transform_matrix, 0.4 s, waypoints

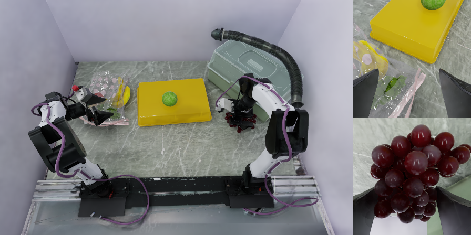R 281 -305 86, 0 13 -99, 100 -8 -1, 79. L 311 302 170, 51 -84 -19, -85 -52 2, 87. Camera -206 22 942, 51 -2 -86, -2 -100 1
right matrix: 0.078 0.997 0.000 0.281 0.989 -0.078 0.125 -0.305 0.125 -0.010 -0.992 0.086; gripper: 0.079
left matrix: 0.112 -0.851 0.513 0.311 -0.152 -0.525 -0.838 0.302 0.982 0.016 -0.188 0.170; gripper: 0.087

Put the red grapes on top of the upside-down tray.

right matrix: 0.443 0.890 0.108 0.326 0.857 -0.456 0.241 -0.203 0.263 -0.014 -0.965 0.144; gripper: 0.039
left matrix: 0.110 -0.851 0.513 0.311 -0.149 -0.524 -0.838 0.302 0.983 0.016 -0.185 0.170; gripper: 0.088
